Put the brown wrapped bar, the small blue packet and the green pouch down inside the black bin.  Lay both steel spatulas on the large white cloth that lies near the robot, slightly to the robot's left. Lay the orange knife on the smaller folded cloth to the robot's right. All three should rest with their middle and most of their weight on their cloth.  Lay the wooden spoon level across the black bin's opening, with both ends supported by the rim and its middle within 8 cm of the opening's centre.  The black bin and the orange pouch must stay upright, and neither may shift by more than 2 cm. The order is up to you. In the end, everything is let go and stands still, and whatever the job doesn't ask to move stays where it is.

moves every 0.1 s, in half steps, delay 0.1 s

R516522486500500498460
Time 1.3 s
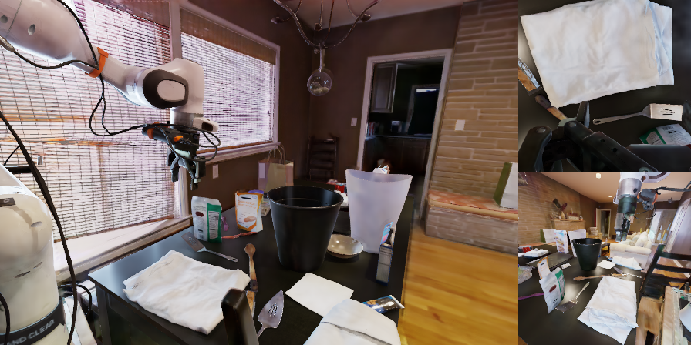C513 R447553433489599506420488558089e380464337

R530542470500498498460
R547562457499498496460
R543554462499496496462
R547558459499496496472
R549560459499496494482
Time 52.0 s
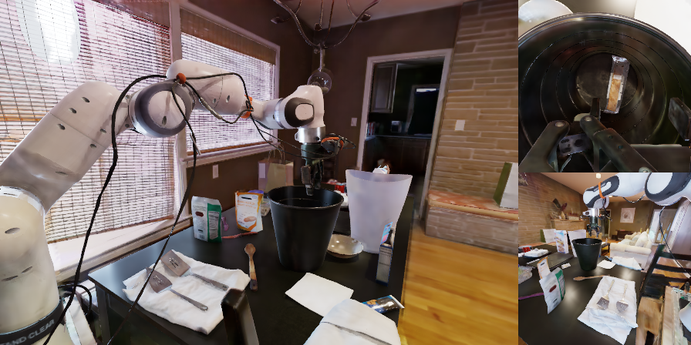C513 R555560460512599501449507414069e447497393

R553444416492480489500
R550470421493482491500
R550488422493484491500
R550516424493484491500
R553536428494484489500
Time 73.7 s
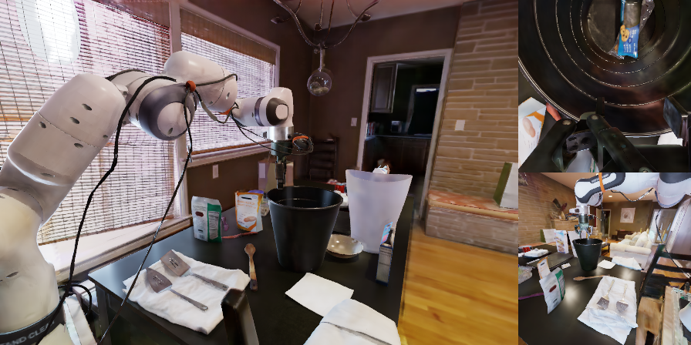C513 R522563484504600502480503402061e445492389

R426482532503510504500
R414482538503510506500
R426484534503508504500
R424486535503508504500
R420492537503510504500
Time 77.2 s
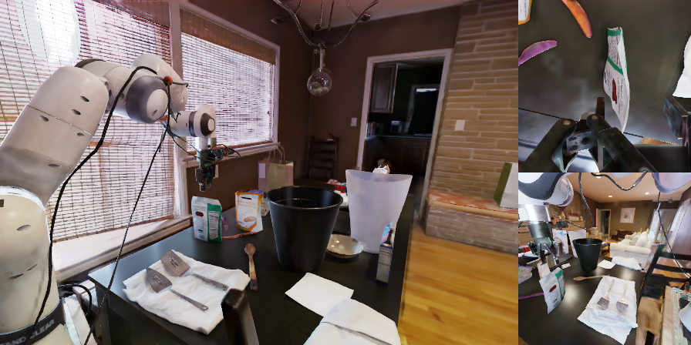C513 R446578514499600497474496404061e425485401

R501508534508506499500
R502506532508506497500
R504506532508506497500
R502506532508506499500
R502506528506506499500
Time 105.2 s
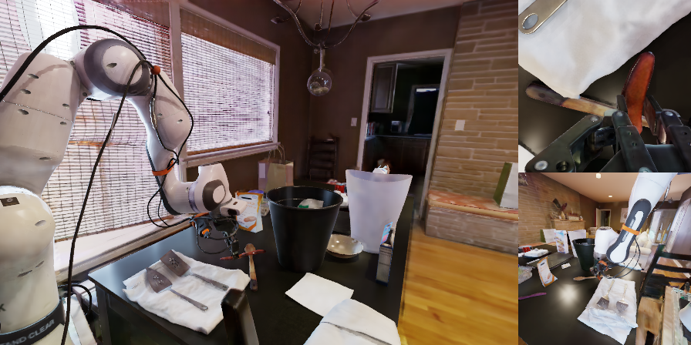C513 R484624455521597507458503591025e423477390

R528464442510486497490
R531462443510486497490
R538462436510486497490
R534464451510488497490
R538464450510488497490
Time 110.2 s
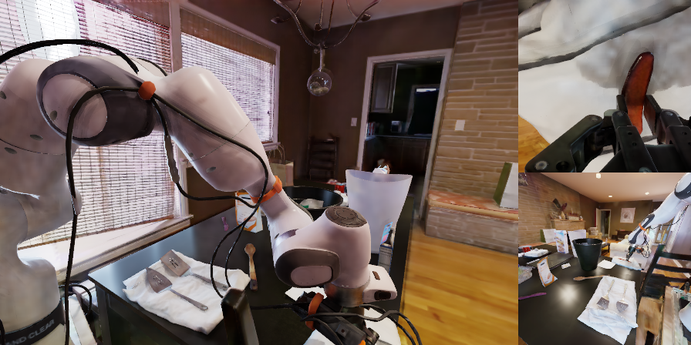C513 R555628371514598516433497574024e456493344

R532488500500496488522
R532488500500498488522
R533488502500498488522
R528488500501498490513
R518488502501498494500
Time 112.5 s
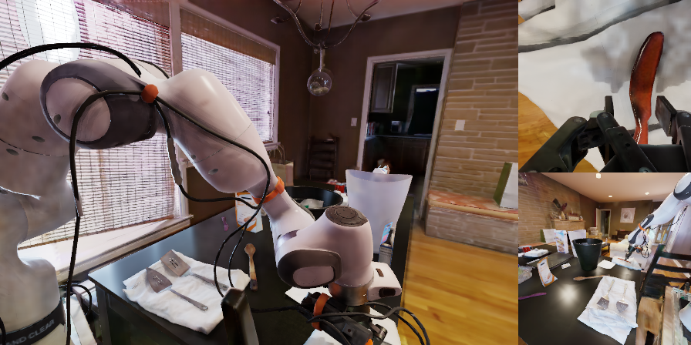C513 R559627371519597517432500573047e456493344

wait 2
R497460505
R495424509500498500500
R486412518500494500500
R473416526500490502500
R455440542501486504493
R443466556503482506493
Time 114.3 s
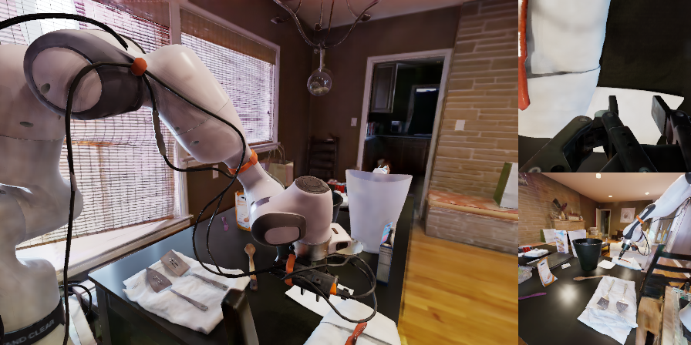C513 R538617402509595529413494548039e448484348

R455504567505480495500
R465504553505484495500
R463506558505484495500
R464506561505482495500e502500514
R457508570507480495500
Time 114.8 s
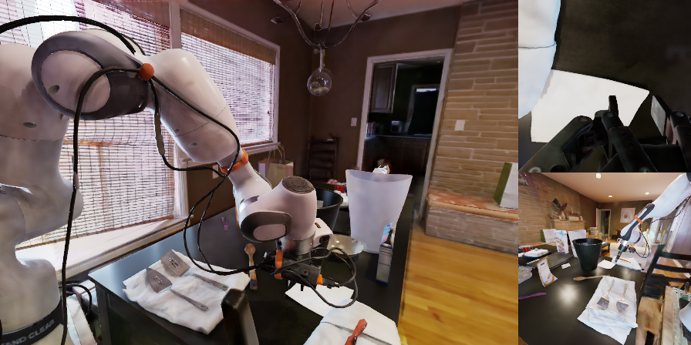C513 R529618413506594533407493537039e447483349

R468508561505484495500
R469510565507484495500
R467512569507482495500
R463514580509480495500
R471514569507484495500
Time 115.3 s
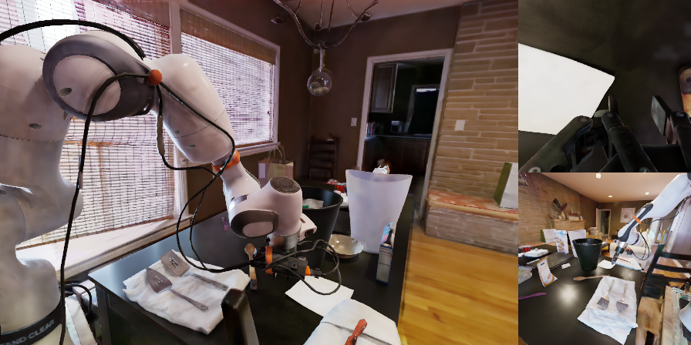C513 R521619423503593536404493526039e448483350

R469514571509484495500
R468516575509482495500
R463516582509480493500
R473514568509484495500
R472514573509484493500
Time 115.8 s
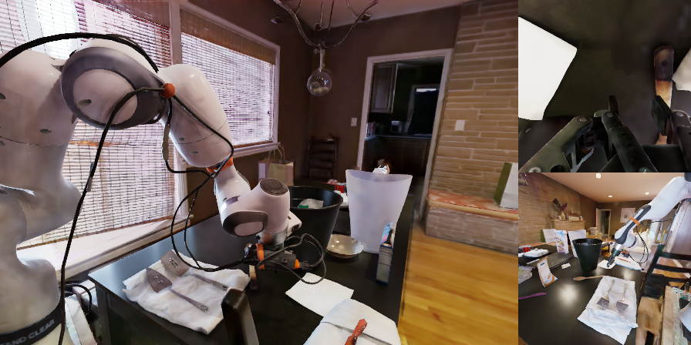C513 R511622437500591541401494512039e450486352

R470516575509482493500
R464516580509482493500
R471516571509484493500
R477514566507486493500
R484512557507486493500
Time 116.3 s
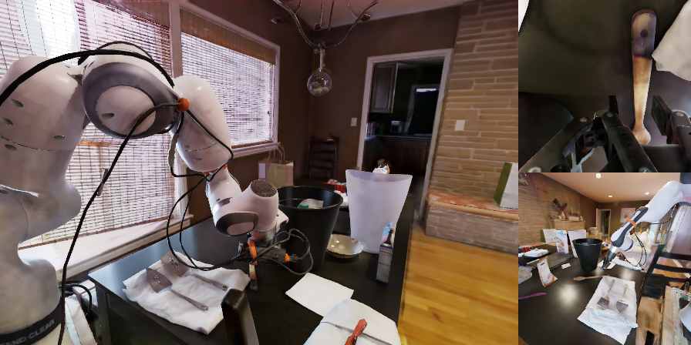C513 R504623448497589545400496502039e453488355

R487512550507488493500
R490510546507490495500
R494510541505492495500
R499510536505492495500
R501508534505494495500
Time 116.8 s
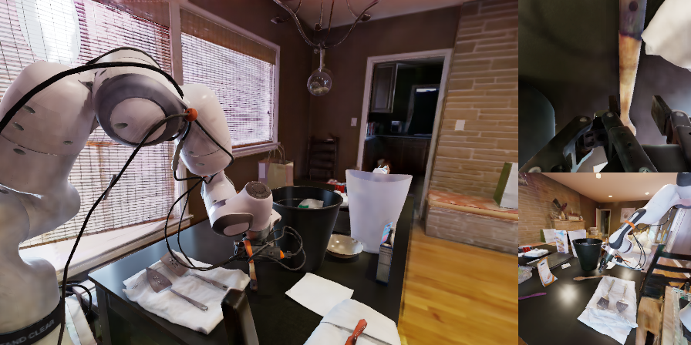C513 R498625455495588548400497495039e455490356

R504506532505494495500
R504506532505496495500
R504506532503496495500
R506506529503496495500
R509504525503496495500
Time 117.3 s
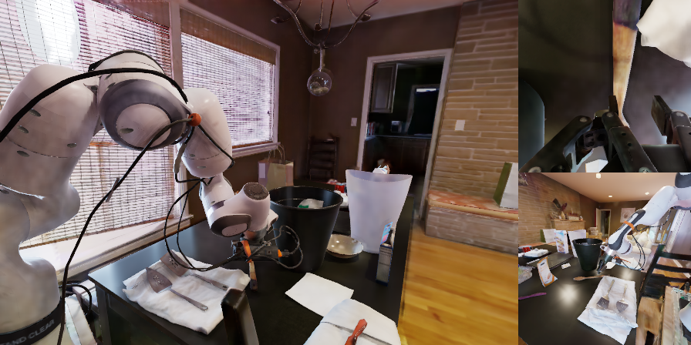C513 R496625458494587549400498492039e456491357

R515504520
R517504518
R518504516
R518504516
R516504514
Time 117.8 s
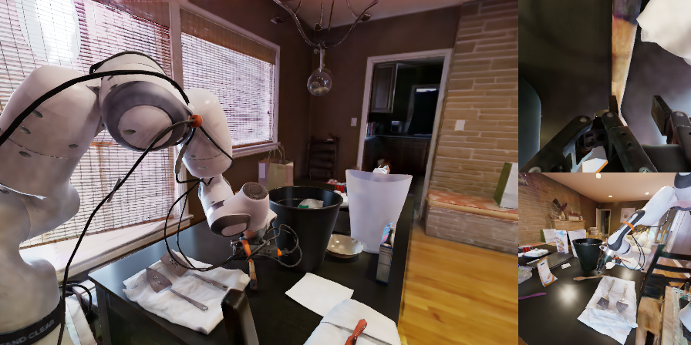C513 R496625459494587549400499490039e456492357

R512504511
R507504505
R502504502
hold
hold
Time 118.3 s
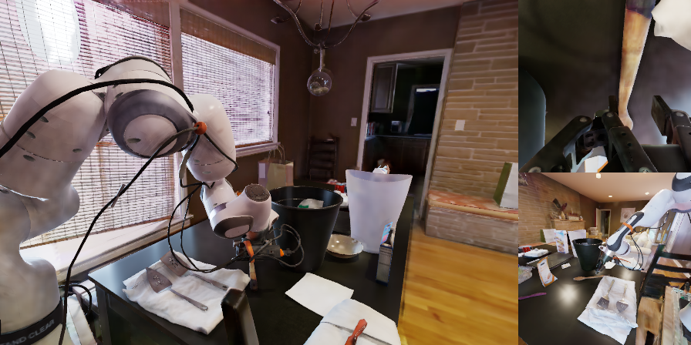C513 R498626461495586550400500490039e458494357

R499498496
R499496496
R499496496
R499496496
R499496496
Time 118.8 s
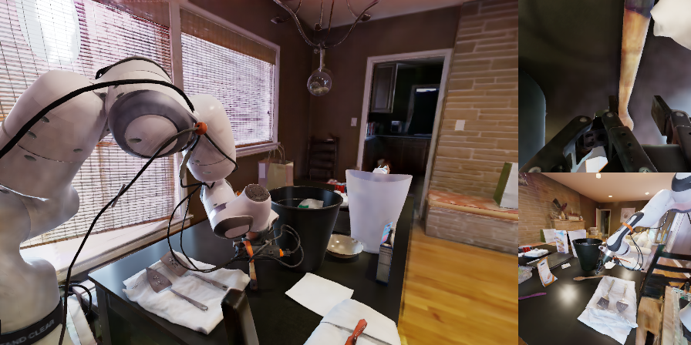C513 R498626461495586550400500491039e458494358

R499496496
R499498496
R499498496
R497498496
R497498496
R497500496
R495500497
R495502497
R495502497
R496502499
R498500498
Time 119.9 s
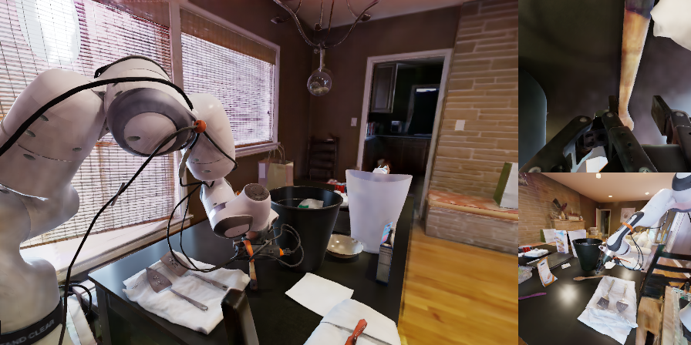C513 R498626460495587550400500491039e457494358

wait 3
R501504504
R499510508
R499512510
R500516514
R502518518
R507518519
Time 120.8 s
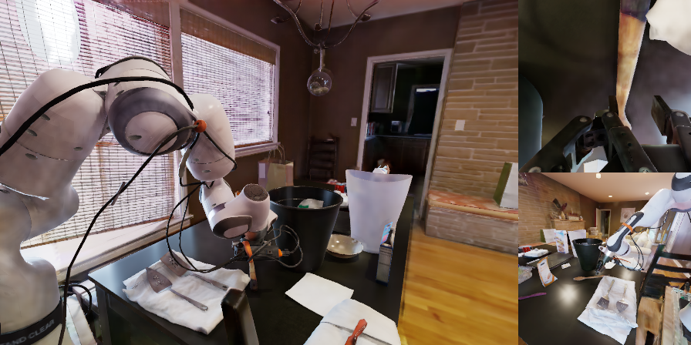C513 R497627460495587549400499490039e457494359

R509518521
R511520525
R509522525
R510524527
R510528527
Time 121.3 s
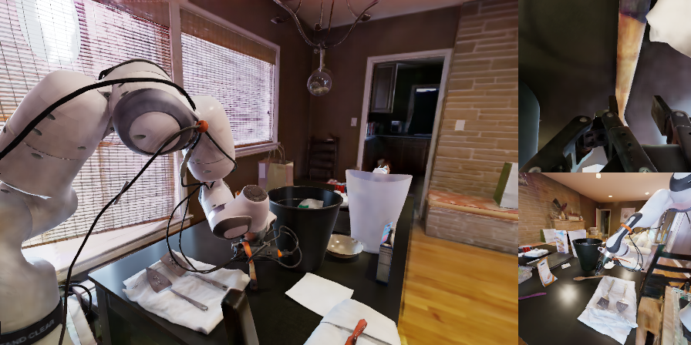C513 R496629461495588548400499490039e457494361

R510528527
R510528529
R508528529
R508528527
R508528527
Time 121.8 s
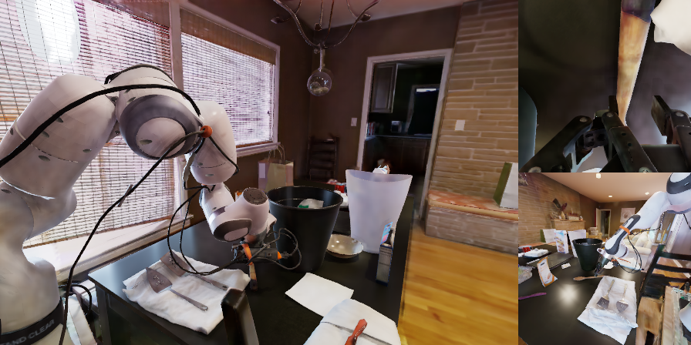C513 R496631463495588548400499490039e459496363

R508530527
R510530527
R509530525
R509532525
R507532523
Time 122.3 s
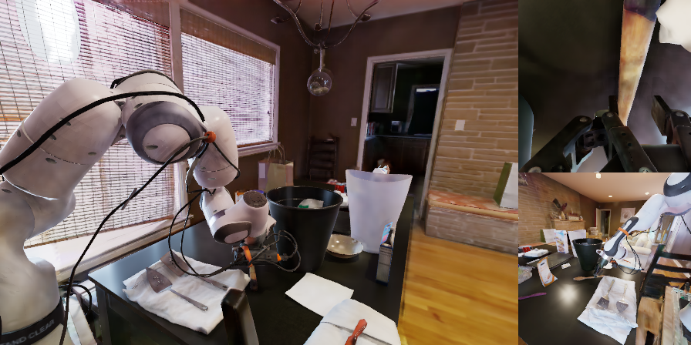C513 R496634464495588548400499490039e460499365

R507534521
R507534521
R509532519
R509534519
R509534519
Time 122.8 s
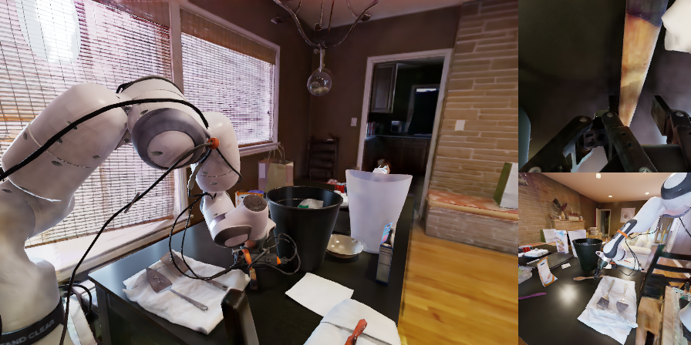C513 R496637465495588548400499490039e461501366

R507534519
R500500500500500500500
hold
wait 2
R498502500500500500461
R498502500500500500461
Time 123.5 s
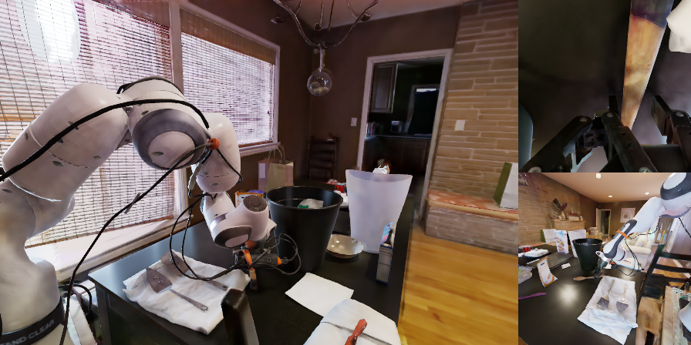C513 R497637465495588548400500491038e461501366

R498502500500500500465
R498502500500500500475
R498502500500500500483
R498502500500500500483
R498502500500500500483
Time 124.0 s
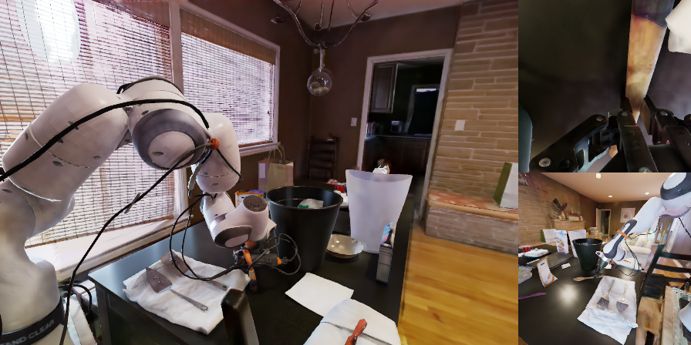C513 R497637465495588548400500491017e460499365

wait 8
R491458481
R483414462500498500490
R467372450500494500490
R453346440498490500490
R441336437494484501490
R438338442492482501490
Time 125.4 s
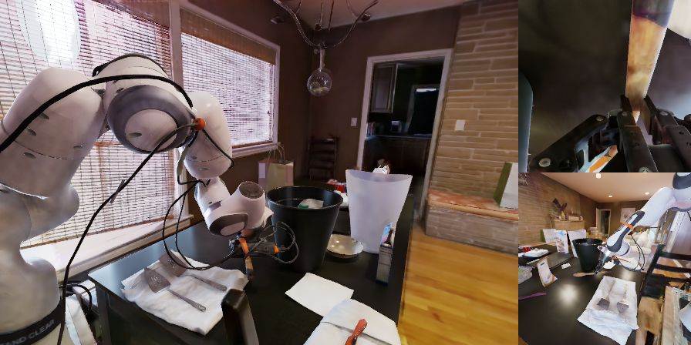C513 R492619461494586550401500487017e453489357

R451336450492478501490
R468336460494476499490
R502336471495474497490
R530336482497472496490
R562338498500472498490
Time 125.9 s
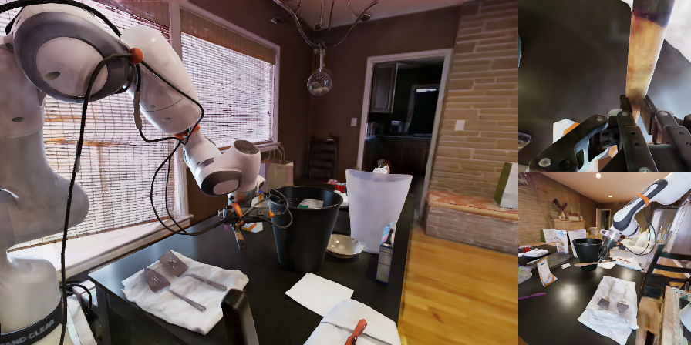C513 R485592455487589544403498475017e436475347

R585336515504472499490
R573372518506478499490
R584374525508478499490
R595376529508476499490
R614366535508474499490
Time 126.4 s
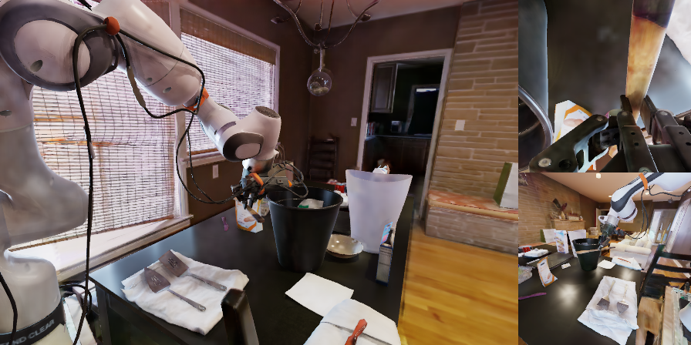C513 R495574456483590541406498466017e432473346

R593390530510478501490
R597390531513478504490
R609396529513474506490
R630390533513472506490
R607414528515476506490
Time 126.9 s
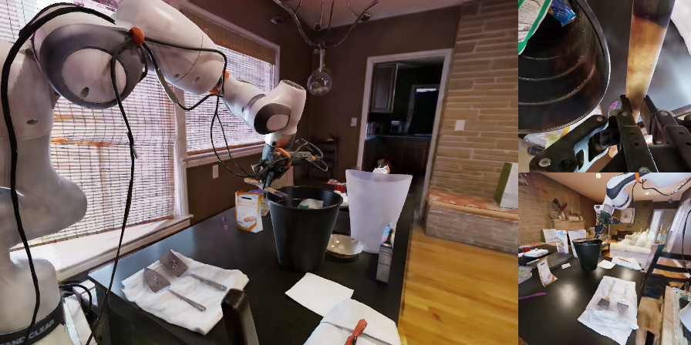C513 R511557461480591538410499456017e441478351

R603438526515478508490
R600460521513476508490
R583470515513480506490
R579486513513480506490
R572502510513482506490
